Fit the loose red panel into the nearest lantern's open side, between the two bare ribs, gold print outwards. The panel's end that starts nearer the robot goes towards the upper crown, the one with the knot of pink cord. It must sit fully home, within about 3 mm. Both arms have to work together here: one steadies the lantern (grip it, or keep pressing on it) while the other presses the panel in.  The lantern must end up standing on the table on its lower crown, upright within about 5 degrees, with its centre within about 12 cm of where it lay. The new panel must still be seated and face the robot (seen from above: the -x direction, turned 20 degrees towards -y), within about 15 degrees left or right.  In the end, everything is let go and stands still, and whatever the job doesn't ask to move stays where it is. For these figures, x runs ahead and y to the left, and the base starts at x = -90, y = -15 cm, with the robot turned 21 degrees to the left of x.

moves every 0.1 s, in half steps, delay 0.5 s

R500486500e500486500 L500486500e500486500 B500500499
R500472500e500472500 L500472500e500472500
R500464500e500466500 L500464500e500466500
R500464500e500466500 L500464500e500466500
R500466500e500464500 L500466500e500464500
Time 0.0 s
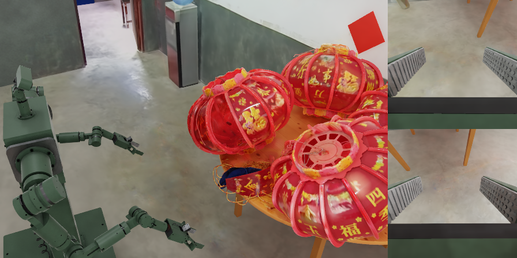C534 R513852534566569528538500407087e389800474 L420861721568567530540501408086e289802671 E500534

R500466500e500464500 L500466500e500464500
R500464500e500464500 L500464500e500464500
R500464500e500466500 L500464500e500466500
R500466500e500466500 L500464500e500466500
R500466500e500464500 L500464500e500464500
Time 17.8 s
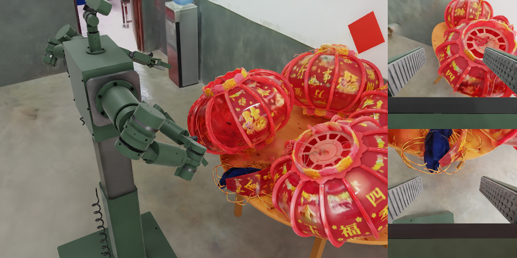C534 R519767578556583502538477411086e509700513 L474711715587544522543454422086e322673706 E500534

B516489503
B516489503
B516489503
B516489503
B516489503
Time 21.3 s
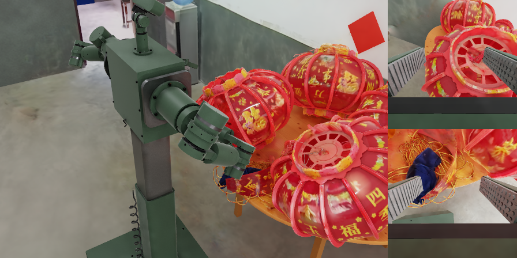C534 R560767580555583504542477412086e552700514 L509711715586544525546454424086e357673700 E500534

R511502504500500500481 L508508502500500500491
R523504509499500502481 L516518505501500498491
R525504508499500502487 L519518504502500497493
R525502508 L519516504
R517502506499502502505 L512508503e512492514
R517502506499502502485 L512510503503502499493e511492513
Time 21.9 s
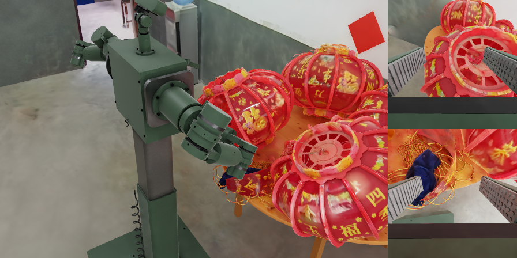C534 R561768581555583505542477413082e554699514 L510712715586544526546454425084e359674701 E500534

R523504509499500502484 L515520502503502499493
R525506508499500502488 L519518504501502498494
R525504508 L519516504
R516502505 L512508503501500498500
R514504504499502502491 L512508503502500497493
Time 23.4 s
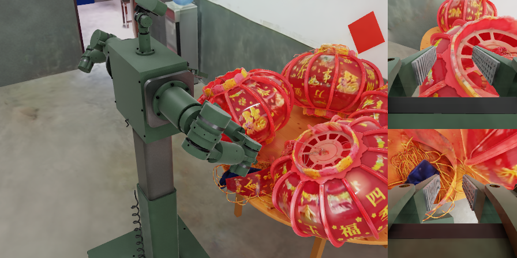C534 R577773587552585502542477412037e557697514 L523726718589539525542455422053e370684704 E500534

R508506502e491508499 L508506502
R506504501e489508498 L505504503
R503504499
R504504500
R506506501
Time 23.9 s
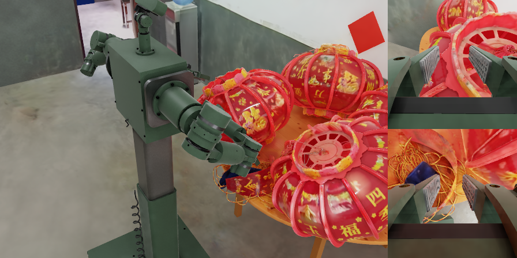C534 R580775588552585502542477412037e557697514 L526728718589538525541455421049e372688703 E500534

R506506501
R504504500
R503504499
R503504499
R504502500
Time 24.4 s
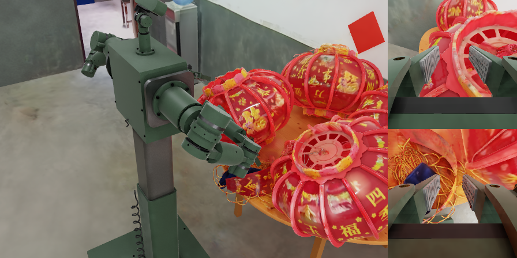C534 R582777588552585502542477412037e556698514 L526729718589538525541455421049e373689703 E500534

R504502500
R503502499
R503502499
R503504502
R504504500
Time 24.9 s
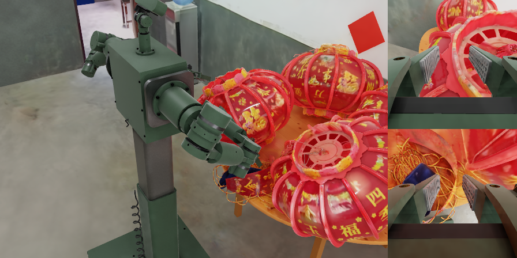C534 R583778588552585502542477412037e556698514 L526729718589538525541455421049e373689703 E500534

hold
R503502499
R503504502
R504502500
R503500499
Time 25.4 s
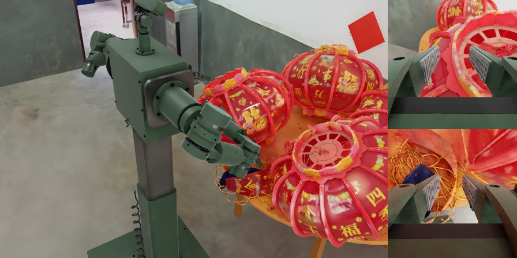C534 R584779588552585502542477412037e556698514 L526729718589538525541455421049e373689703 E500534

R500500500e493506500
Re493506500
hold
hold
hold
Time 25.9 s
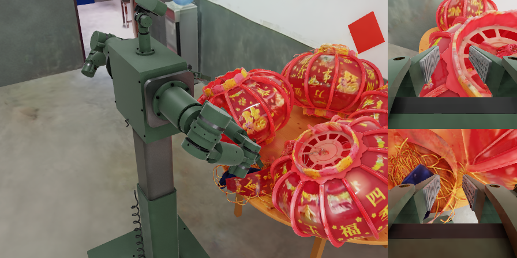C534 R585779588552585502542477412037e556698514 L526729718589538525541455421049e373689703 E500534

hold
R504510500 L511504502
R512518500 L519508504
R510516499 L516504505
R510514499 L516502505
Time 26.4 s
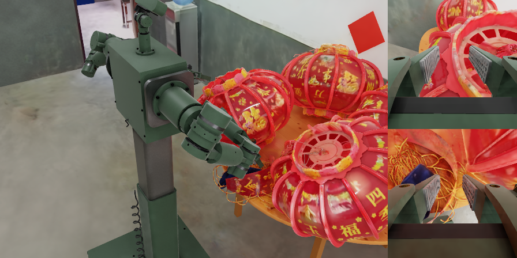C534 R585780589552585502542477412037e556699513 L526729718589538525541455421049e374689703 E500534

R509514501 L516504505
R507512500 L516504505
R505510499 L514502504
R505510499 L512502503
R507510500 L511502502
R507508500 L510502503
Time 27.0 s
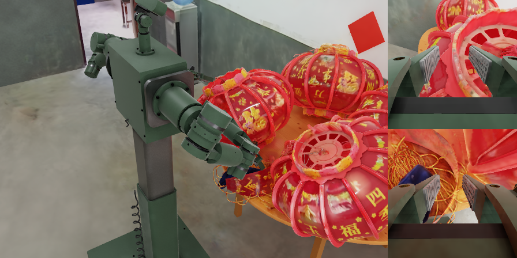C534 R587784589552585502542477412037e555700513 L530731720589538525541455421049e377691704 E500534

R504508500 L508502502
R503508499 L508502502
R503506499 L508502502
R503504499 L506500501
R503504499 L504500500
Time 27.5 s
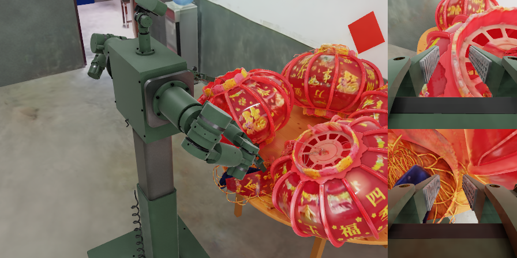C534 R589787589552585502542477412037e555700513 L534732720589538525541455421049e380692705 E500534

R503504499 L504502500
R502504501 L505502503
R502504501 L505500503
R503504499 L504500500
R503504499 L504500500
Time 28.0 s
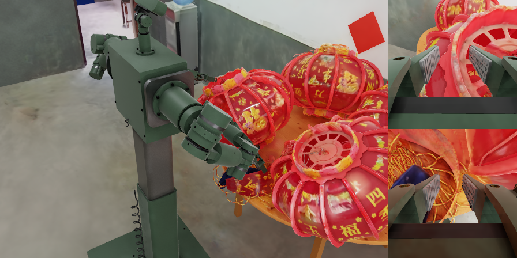C534 R590788589552585502542477412037e554700513 L535733721589538525541455421049e382693705 E500534

L503500502
R500504500 L503500502
R502504501 L504500500
R503502499 L504500500
R503504499 L503502502
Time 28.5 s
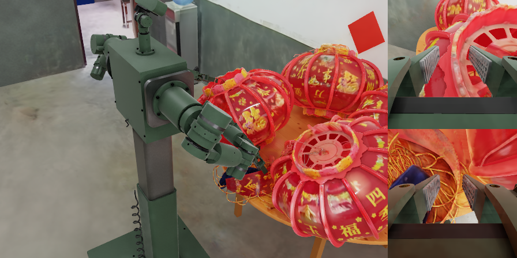C534 R591790589552585502542477412037e554700514 L537733721589538525541455421049e383694705 E500534

R503504499 L503502502
R501502498 L504500500
R500502500
R500500500500500500463 L500500500500500500460
R500500500500500500463 L500500500500500500460
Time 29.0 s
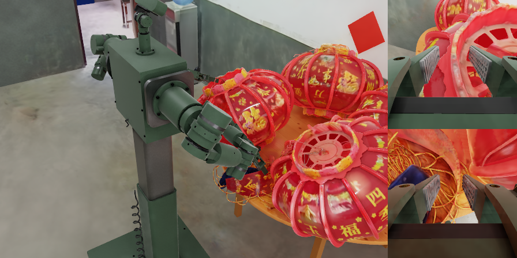C534 R592791589552585502542477412037e554700514 L538734722589538525541455421049e384694705 E500534

R500500500500500500475 L500498500500500500464
R500500500500500500495 L500500500500500500484
L500500500498498499489
L500498500498500499489
L500498500498500499489
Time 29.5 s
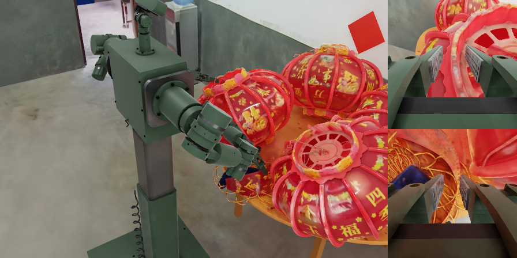C534 R592791589552585502542477412004e554700514 L538734722589538525541456420015e385695705 E500534

hold
hold
hold
hold
hold
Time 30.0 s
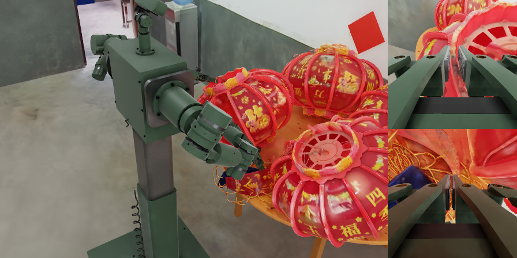C534 R592791589552585502542477412002e554700514 L538734722589538525541455421012e384695705 E500534

hold
R497486498
R494476499
R496474500
R498484499
R493484496
R488478493
R487478494
R488478493
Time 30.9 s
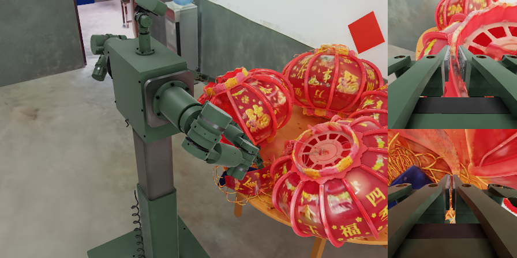C534 R590788589552585502542477412002e555700513 L538734722589538525541455421012e384695705 E500534

R486482489
R482488487
R482490487
R482488487
R480488486
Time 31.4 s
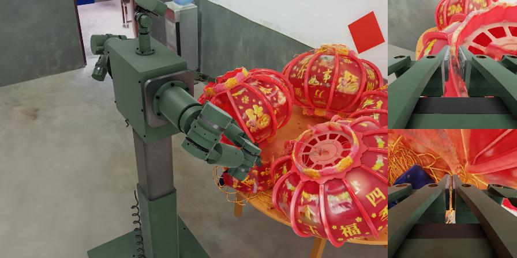C534 R587782586552585502542477412002e556700511 L538734722589538525541455421012e384695705 E500534

R484492488
R484494488
R482494484
R483494482
R483492482
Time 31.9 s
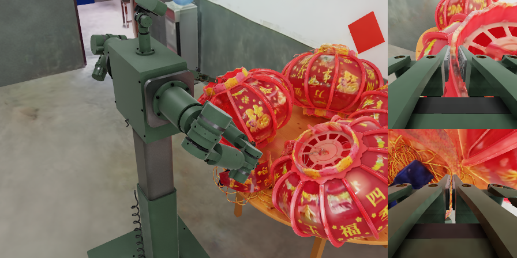C534 R582779583552585502542477412002e557702509 L538734722589538525541455421012e384695705 E500534

R480492483
R480494483
R480494483
R489496491
R490496489499502502499
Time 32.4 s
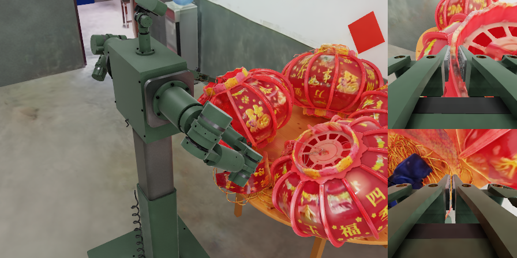C534 R577778579552585502542477412002e557703506 L538734722589538525541455421012e384695705 E500534

R484492483501504503499
R483492482501506503499
R483492482501506503499
R482490484502504504499
R485492486502504504499
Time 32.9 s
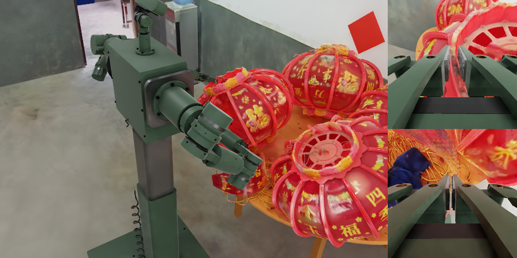C534 R573776575552586502541477412002e557705504 L538734722589538525541455421012e384695705 E500534

R486490485502510508499
R484486483502518513499
R485486486502518513499
R482486487505520515499
R481486489506526518499
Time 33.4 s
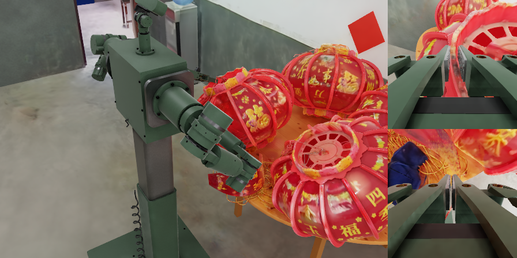C534 R568774570548588500537480409002e556707502 L538734722589538525541455421012e384695705 E500534

R488490493503516511499
R488488493504516512499 L509494501503504502490
R483486490505526519499 L517488503507508504490
R484486492505526519499 L521484504507512504490
R484486495504522516499 L521482504507512504490
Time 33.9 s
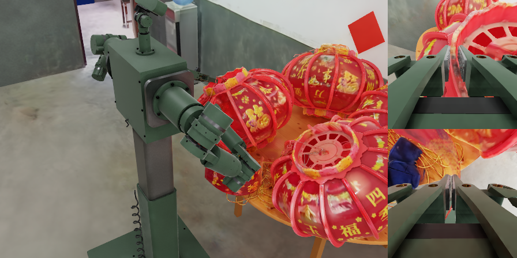C534 R563770566535594495520487403002e555708501 L538734722589538525541455421012e385694706 E500534

R489488496503516514499 L516484505507508504490
R490490497503514514499 L519484504507508504490
R489490498503516514499 L521482503507510504490
R488490497503516514499 L523480505507510504490
R492494498502510508499 L517486503505506503490
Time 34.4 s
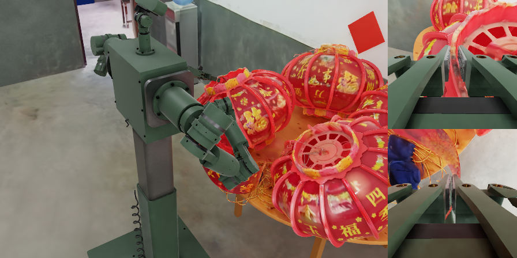C534 R559767563518598493500493400002e554709501 L543731722590540519536460416012e389687712 E500534

R494494499502510508499 L518484501505508503490
R490492497502512513499 L522484499505510503490
R489490498503514514499 L524484503508510502490
R491492499504512509499 L521484503505510503490
R491492499503510511499 L521484501507510504490
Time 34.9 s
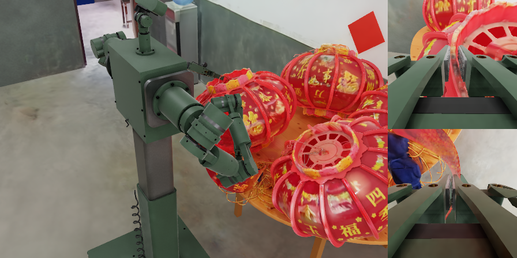C534 R556765562507600494489495401002e553710500 L547728722589542515531466411012e395678718 E500534

R489490498502512513499 L524484498507510504490
R489490498503512511499 L526480499508512502490
R491492499504512512499 L525482501508510502490
R489492498504512512499 L526484499507510504490
R488490500502512513499 L526486495507512504490
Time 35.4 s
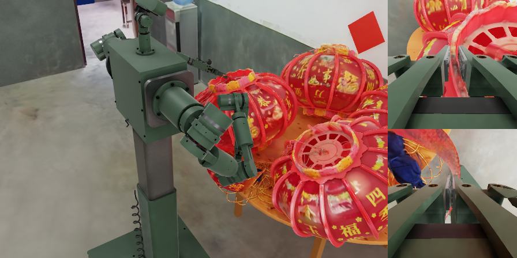C534 R553763562494600496476495403002e553711499 L554725721589546507522472407013e402669722 E500534

R488492500502510513499 L527484498508510502490e527488502
R488492500504510512499 L526486495507510504490e526500499
R486490501504512512499 L526488492507512504490
R484488500503512514499 L527488490505512503490
R483488501505510515499 L527490493507510504490
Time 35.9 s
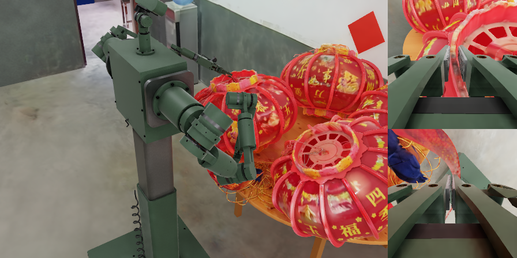C534 R550761562482598501466494406002e552712498 L560723720587549501512480403013e411661724 E500534

R485490502504510512499 L527490490507510504490
R480490502504508512499 L524490491507512504490
R475488503506508513499 L524490491507512504490
R475488503508508514499 L525490489505510503490
R475490506507508516499 L525492489506510501490e528522491
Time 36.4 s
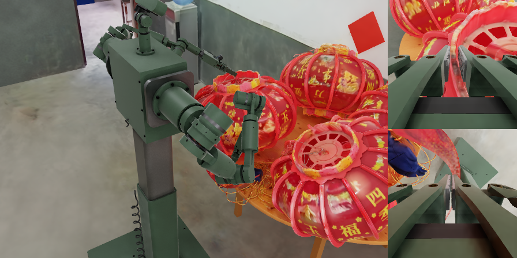C534 R546758562471595507457493410002e550714496 L566721718585553495504485401013e418659724 E500534

R486494503502504508499 L516494496504506500490e514534492
R486494503506502506499 L513498494501504503490
R477494507508504510499 L516498489502508504490
R473494507507506511499 L519496488505508503490e526526488
R473494507509506512499 L520496491506508501490e525536485
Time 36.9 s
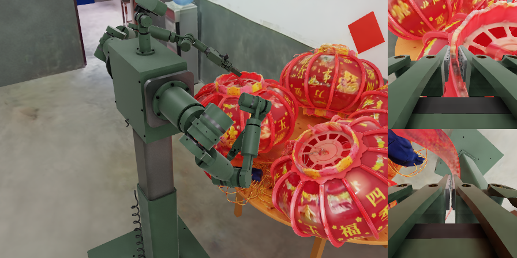C534 R540755563459590515451492413002e547717494 L573720716581557490493493401013e427659723 E500534

R478496505507504511499 L518496490503508502490
R480498506506504509499 L514498492503506502490
R477498512508504507499 L514496492504506500490e522522487
R475498511507504509499 L514498492503506502490e524526484
R475498511508504510499 L515498490503506502490
